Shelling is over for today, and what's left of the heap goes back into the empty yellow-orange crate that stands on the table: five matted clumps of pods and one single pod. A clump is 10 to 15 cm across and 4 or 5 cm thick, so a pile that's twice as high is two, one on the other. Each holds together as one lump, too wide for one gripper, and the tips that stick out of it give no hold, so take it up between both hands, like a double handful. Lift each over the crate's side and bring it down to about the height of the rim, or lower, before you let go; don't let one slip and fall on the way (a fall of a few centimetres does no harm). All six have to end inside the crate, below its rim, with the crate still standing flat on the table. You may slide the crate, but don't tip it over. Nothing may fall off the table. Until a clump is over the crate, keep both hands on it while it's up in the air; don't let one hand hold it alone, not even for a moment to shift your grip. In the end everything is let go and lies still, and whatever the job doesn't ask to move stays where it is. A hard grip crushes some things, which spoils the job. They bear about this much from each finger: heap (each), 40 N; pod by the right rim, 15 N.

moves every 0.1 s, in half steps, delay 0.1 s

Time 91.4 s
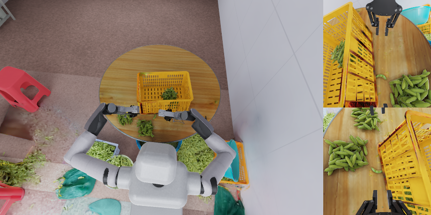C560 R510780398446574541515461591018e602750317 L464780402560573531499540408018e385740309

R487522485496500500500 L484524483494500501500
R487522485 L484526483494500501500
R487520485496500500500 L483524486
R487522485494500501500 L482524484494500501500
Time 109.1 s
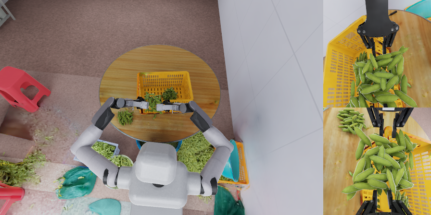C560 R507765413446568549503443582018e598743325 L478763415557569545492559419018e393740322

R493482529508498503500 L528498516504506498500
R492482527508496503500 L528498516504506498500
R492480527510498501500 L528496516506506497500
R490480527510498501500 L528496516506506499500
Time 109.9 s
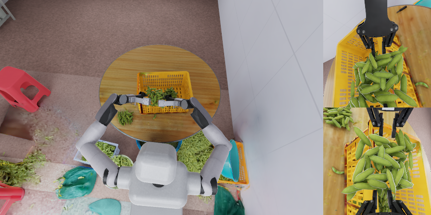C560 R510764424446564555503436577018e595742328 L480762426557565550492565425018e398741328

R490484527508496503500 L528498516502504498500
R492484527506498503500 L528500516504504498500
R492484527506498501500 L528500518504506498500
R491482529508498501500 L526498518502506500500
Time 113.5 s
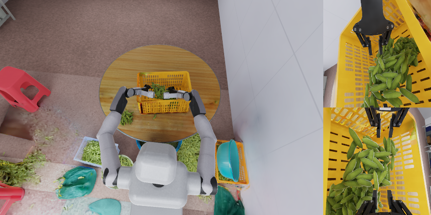C560 R519781456444557560503429570018e575739338 L486781457560559555491572432018e422743344

R514488497 L481492494e491508493
R499478490 L489482487e487508491
R495474486 L491474485
R497476486 L489476485
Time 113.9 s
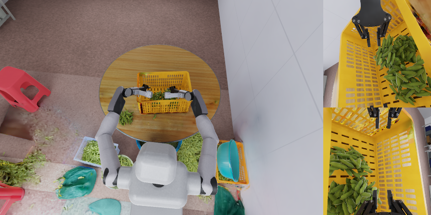C560 R520778454444557560503429570018e578739337 L483778456559559555491572431018e419743342

R495476486 L491476485
R495476486 L491476485
R495476488 L490476483
R499482492e507508493 L491482487
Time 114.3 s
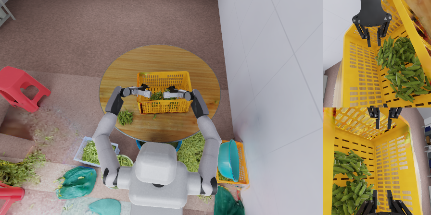C560 R518773452444557560503429570018e581740336 L481773453559559555491572431018e415743340

R495484488e507510493 L489486485
R490486483 L484486481496500500500
R488486479 L482484480
R490486481498502500500 L482484480496500498500
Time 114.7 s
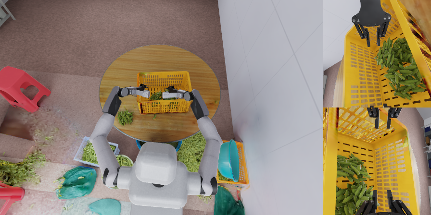C560 R516770448444557560503429570018e583741335 L478770450559560554491571431018e412743338

R490486481 L482486478
R490484481498502500500 L480486480
R490484481 L482486480496500500500
R493488487498500500500 L486490483
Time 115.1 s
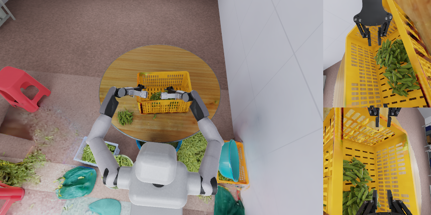C560 R513766444445558560504430571018e585742334 L475767446560561553492570429018e408742336

R493494485496502500500 L484494483496498498500
R490498483 L480498480
R484498477496502500500 L476500478496500498500
R486502479494502501500 L478500476494500499500
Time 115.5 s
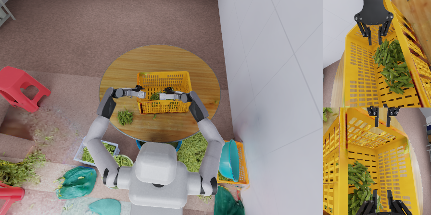C560 R510766441445559559505432573018e586742333 L472766443560561552493569428018e404742333

R486500479496502502500 L478500476494498499500
R488500479496502502500 L478500478
R488500477496502500500 L478500476494500501500
R490498483 L482500482494500501500
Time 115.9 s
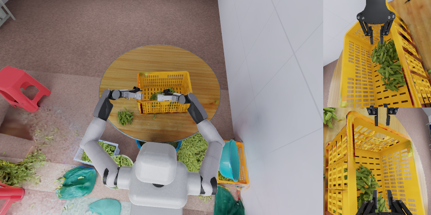C560 R507766436445560558506434575018e586743332 L468766438560562550494566425018e400742330

R488500483496502500500 L482498484496500498500
R488504481494504501500 L480502478494500499500
R486502479 L476502476494498499500
R484502477496500500500 L478502478
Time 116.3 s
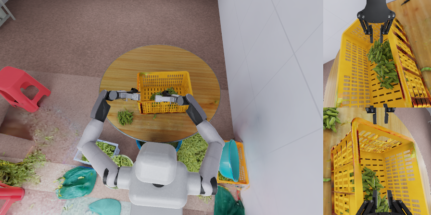C560 R504765432446561557508436576018e587744332 L464766435561563549495564424018e397742327

R484504477494502501500 L478504476494500501500
R486502477494504501500 L478502476494500499500
R482502476 L476500478494498499500
R484502481496500502500 L480502482
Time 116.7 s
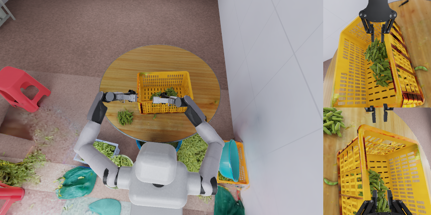C560 R501766428447563556509438578018e586745332 L460766430561564547497562421018e394741323

R486504483 L482502482496500500500
R484502481496502500500 L480502478494500499500
R482502478494502501500 L476502478494500499500
R480502478 L476502478494500501500e480482482
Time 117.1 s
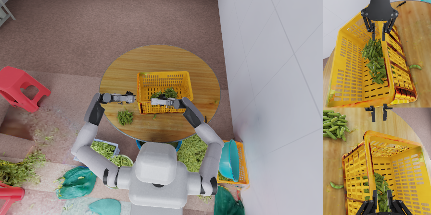C560 R498766424446564555511441580018e586746331 L456766427561565546497559420018e391740320

R482502478496502500500 L478502476494500501500e480480480
R482502478494502501500 L476500480496498500500
R480502478496502500500 L478500480496498498500
R484502481496502500500 L482502484
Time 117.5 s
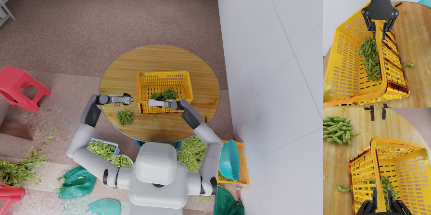C560 R494766419447566553512444582018e585747332 L451767422561566544498556417018e388737317

R482504484 L481502486496500500500
R482506484496502500500 L480504484494500501500
R480508482494502503500 L474506482
R478508482494500503500 L474508480494500501500
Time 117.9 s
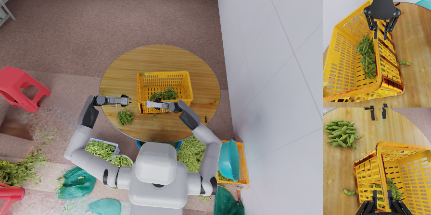C560 R490768416447567552513446583018e583748332 L447768420561567542499554416018e386736314

R480508482494500501500 L474508480494500499500
R478508482 L476506482494500499500e487482485
R478508482496502500500 L472508482494498501500e487480485
R485506487 L479506488
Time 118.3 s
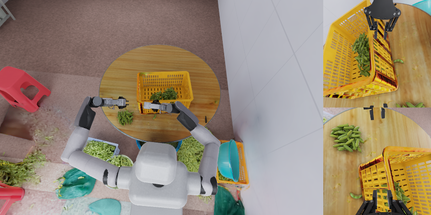C560 R486769412447568550514449585018e581749332 L443770416561568539499551414018e384734311

R483508490496500500500 L481506490496500500500
R481512490494500501500 L479510488494500501500
R481514488494500501500 L473514486492500501500
R481514488494502501500 L475516486492500501500
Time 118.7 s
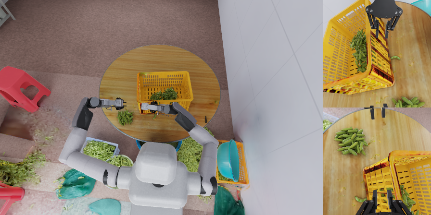C560 R483771410446570548514452586018e579750333 L439771414561569538499548412018e383732309

R481516488494502501500 L475516486494500501500
R479516488494500501500 L474514484494500501500
R481516490494500501500 L472516484492500501500
R485512493 L479512488494500501500
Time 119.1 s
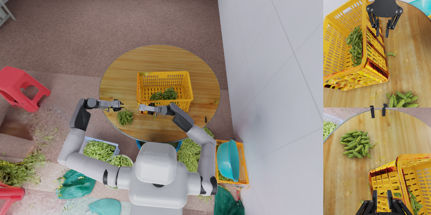C560 R479773407446571545515455588018e576751333 L434774412561571535499545411018e382731308

R485512493496500498500 L479514490494500501500e496484496
R483516492494502499500 L479516488494500501500e496484496
R481516492e478512498 L473514490496500502500
R479516492494500501500 L475512490496500500500
